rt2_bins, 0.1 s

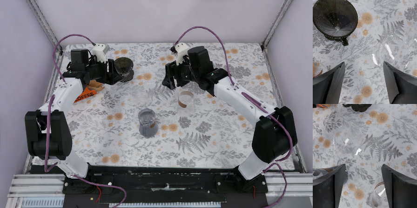R 380 -31 204, 54 65 -54, 64 -73 -24, 63. L 429 212 167, 64 -54 -55, -47 -84 28, 64. Camera -160 11 953, 49 2 -87, 0 -100 -2

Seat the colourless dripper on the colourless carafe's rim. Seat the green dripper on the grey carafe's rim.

0 132 133 123 129 133 132 98 139 133 126 126 133 130 96
